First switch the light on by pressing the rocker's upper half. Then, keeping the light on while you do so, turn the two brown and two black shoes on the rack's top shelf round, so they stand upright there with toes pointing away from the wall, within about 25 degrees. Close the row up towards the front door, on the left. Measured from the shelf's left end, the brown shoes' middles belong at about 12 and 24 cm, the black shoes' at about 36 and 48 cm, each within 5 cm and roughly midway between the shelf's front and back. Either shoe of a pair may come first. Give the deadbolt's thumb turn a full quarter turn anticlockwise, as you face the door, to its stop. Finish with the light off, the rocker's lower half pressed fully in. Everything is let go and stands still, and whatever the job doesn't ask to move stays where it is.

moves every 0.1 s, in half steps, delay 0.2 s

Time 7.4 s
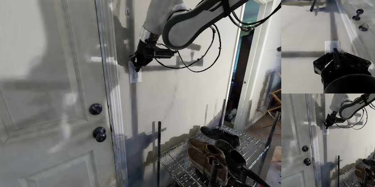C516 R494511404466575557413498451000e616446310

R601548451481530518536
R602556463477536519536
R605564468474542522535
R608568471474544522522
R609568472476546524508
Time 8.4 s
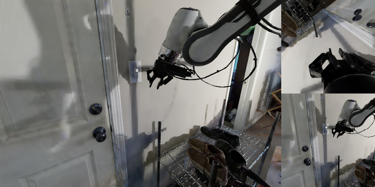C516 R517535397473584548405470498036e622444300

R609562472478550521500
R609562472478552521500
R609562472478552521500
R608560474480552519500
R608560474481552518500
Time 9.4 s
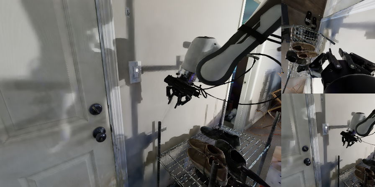C516 R542560395480591536428461558036e623444300

R597576480481554515500
R594578480481556515500
R593580481481556515500
R593580481481556512500
R593580481481556512500
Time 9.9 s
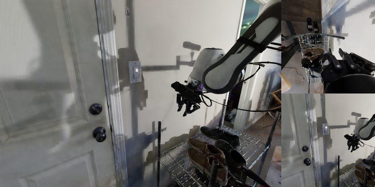C516 R557574394483594529456466583036e623444303

R594578483482556511500
R594578483482556511500
R595578481482558508500
R594578480483558506500
R595576479483558506500
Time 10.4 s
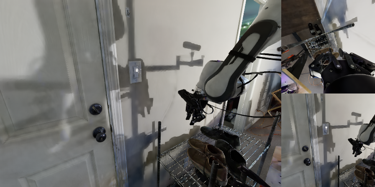C516 R569588393485596522487476596036e621445313

R595576479485558505500
R595576479485558505500
R595576479486556503500
R595574479486558503500
R592574479486558501500
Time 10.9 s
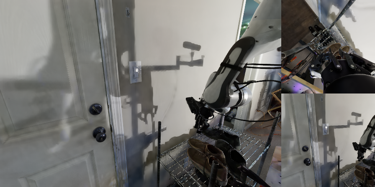C516 R582602393487598515521487597036e619449326

R591572480486558501500
R587572482487558499500
R588572483487558499500
R588574483487558496500
R590574482487558496500
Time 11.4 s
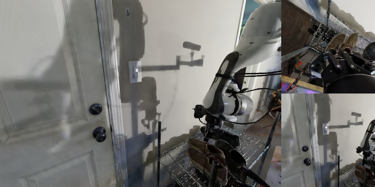C516 R595616391490599509552497585036e621455341

R590572482488560495500
R591572480488560495500
R573548482491544495500
R571544481493540493500
R566536481494538492500
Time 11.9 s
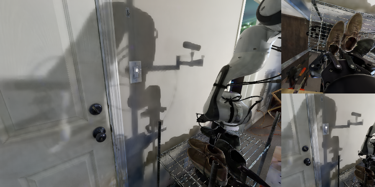C516 R607631391491600504577504564036e625465355

R564532480494536492500
R554520479495528490500
R553516478497524492500
R550512478497522492500
R550508478497522492500
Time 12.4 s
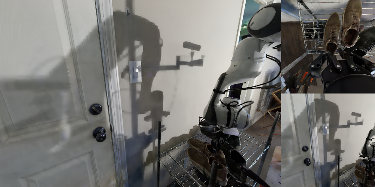C516 R613639391492600501588507548036e628473363

R548506476497520492500
R547504478497518492500
R546502477497518492500
R543502477497518492500
R543502477497516492500
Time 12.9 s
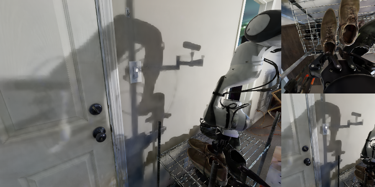C516 R617643391493600499592507539036e629476366

R538498476498514493500
R534494474498510493500
R531488474498508493500
R530486476501506493500
R529484477501506493500
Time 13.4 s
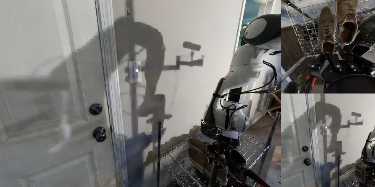C516 R619646391493600498594507534036e630478367

R529484475501506493500
R524484473500504494500
R517486475
R511484483
R505484491
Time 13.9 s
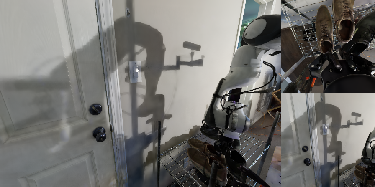C516 R622646390496600499595504530036e630478368

R501484499
R500486503
R499488504
R499492501
hold
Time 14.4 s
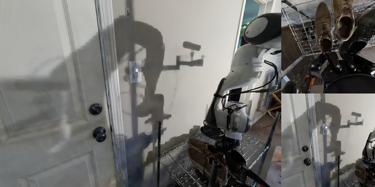C516 R623644388497600499595503531036e630477367

R497502497
R497504497
R497504500
R499504501
hold
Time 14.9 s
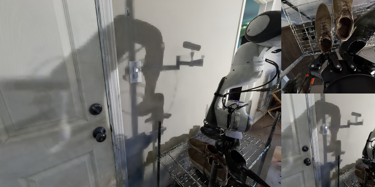C516 R623643388497600499595504532036e631476366

R500502503
R500502503
R500502503
R500502503
R500520503
R499536501
R497556503
R496574502
R496584504
R496590504
R495588506
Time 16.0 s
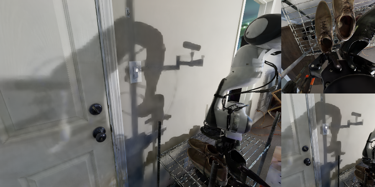C516 R623646387496600498595504531036e632479368

R493584507
R493578507
R493572507
R492566506
R492562506
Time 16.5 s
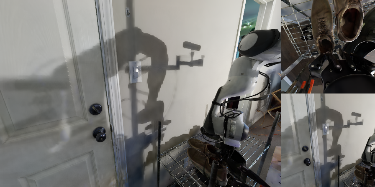C516 R623657387497600497595504530036e634490374

R492556506
R493552505
R494548503
R494544503
R497540503
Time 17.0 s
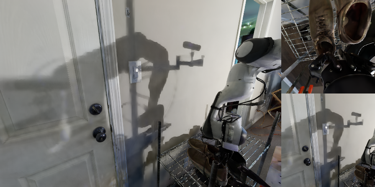C516 R622663387496600497595504530036e635497377

R497538503
R497534503e501536511
R496530502e499532510
R500528500
R498524496
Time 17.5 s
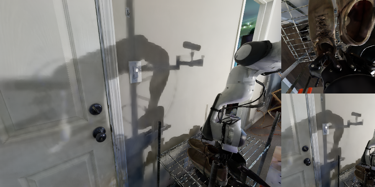C516 R622665388496600498595505531036e635500378

R498524496501502499464
R497524494501502499464
R498522496501502499465
R499518499501500499481
R499512501501500499493
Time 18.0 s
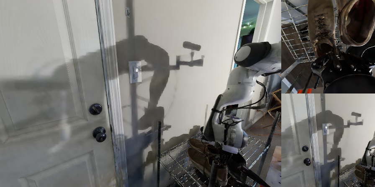C516 R622667388495600498595505531013e636501378

R500512503501500499493
R500512503500500500493
R500512503
R500512503
R500512503
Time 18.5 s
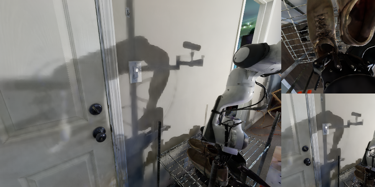C516 R622667387496600499595504531007e635502379

R500512503
R500512503
R500512503
R500512503
R500512503
R500492503
R500472503
R500432503
R500392503
R500348500
R500356494
R501332490
R492328500
R479324514
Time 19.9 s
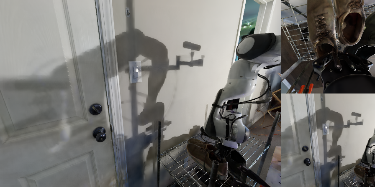C516 R621657390496600500595504531007e632490374

R478358512
R457392529e413404399
R447428538e424444429
R446456548
R453470549
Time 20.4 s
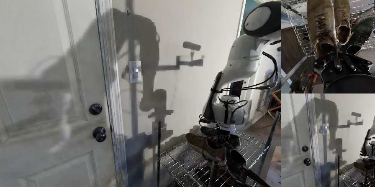C516 R619637395497600499595503532007e621470360

R454474553
R463478550
R467480545
R471484541
R473488535
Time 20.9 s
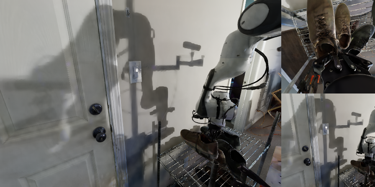C516 R611633403498600499595502531007e610469355

R476490529
R479490526
R478490524
R478490524
R478488524
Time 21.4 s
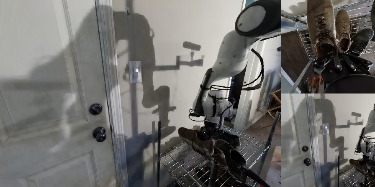C516 R608633408498600499595502531007e608470355

R482488519
R485488513e488496492
R488488510e490496491
R488488508
R486488506
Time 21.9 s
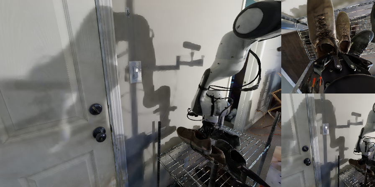C516 R607633410498600499595502531007e606471355

R486488506
R489488506
R492488506
R496490502
R499492499
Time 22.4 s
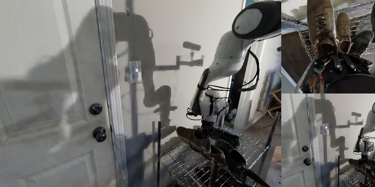C516 R606632411497600498595503530007e605471355

R498492496
R498492496
R500492497
R500492497
R500492497
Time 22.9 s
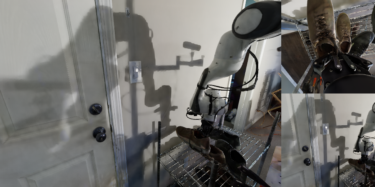C516 R605632412497600499595504531007e605471355

R501494496
R501496496
R503498494
R504500493
R503500494
R501500496
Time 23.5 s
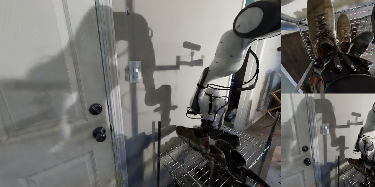C516 R605631412496600499595504531007e605470354

hold
hold
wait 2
R501500501501470499493
R501500501501440499493
R501500501501398499493
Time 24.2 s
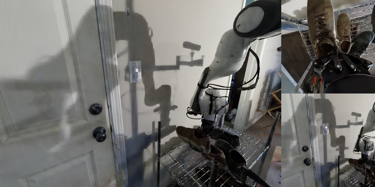C516 R605631411496600498595504532007e606470354

R501500501500372500493
R501500501500356500493
R503500500500348500493
R503500500500346500493
R501502499500344500493
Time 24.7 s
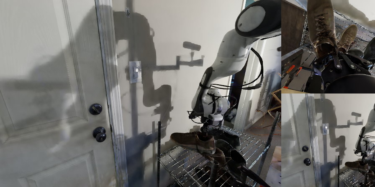C516 R605631411498600496552504585007e609469355

R497502497500344500493
R497502497499344501493
R497502497499344501493
R497502497499344501493e532500510
R497502497500362503493e527502509
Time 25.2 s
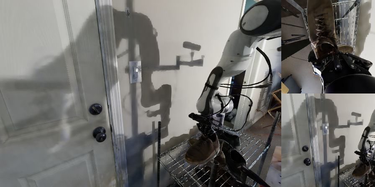C516 R606631412503600496454505589007e615469357

R496504496500378503493
R474506493501412501493
R454506491500438500493
R429508486500454500493
R409510484500456500493
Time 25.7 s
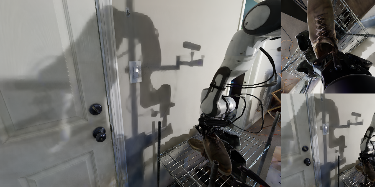C516 R605631412504600499405504530007e618469358

R412512487500462500493
R409514493500462500493
R408516497500462500493
R415518501500464500493
R411522500499462499493
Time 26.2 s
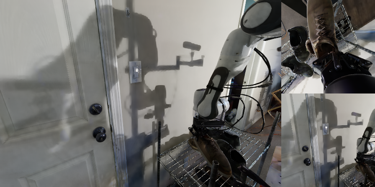C516 R592631408504600500400504508007e614469357

R408528497497460497493
R412532498497462497493
R406536499497462497493
R404540499497460497493
R409542501497462497493
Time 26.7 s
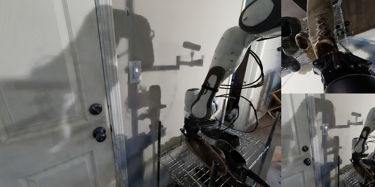C516 R574629406503600502402503483007e608469355

R412560501497464497493
R417576503498466496493
R431580505500472497493
R452602508499482499493
R474618511499490499493
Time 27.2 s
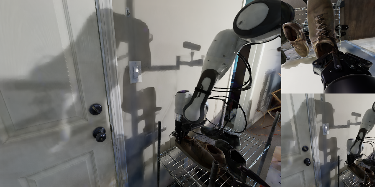C516 R559632403503600502408503461007e602474356

R489610517500494497493
R495618517
R494620516
R491606513
R489602512
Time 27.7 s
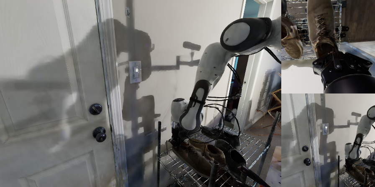C516 R556645403504600501410504457007e596484361

R489594509
R491588510
R492574509
R493570507
R493564505
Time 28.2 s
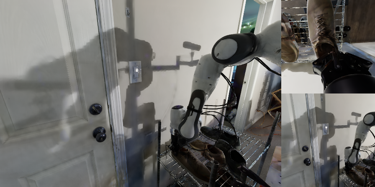C516 R555656404504600501410504456007e592493364

R494560503
R496560502
R496556502
R497558500
R497558500
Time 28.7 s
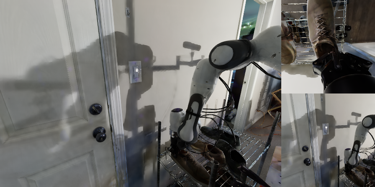C516 R555661405504600501410504456007e591498365

R497554500
R497550500
R497544500
R497540500
R499538499
